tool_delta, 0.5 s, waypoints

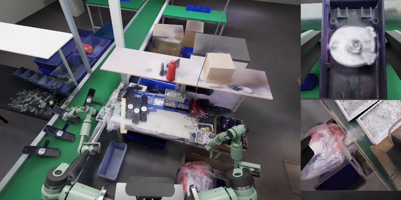R 474 1119 503, 0 96 27, 78 -17 60, 75. L -733 1176 789, -77 59 24, 31 1 95, 61. Camera 1244, 1 77 63, 100 -2 0

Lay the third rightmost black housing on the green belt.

R500500500 L497501503500500500487
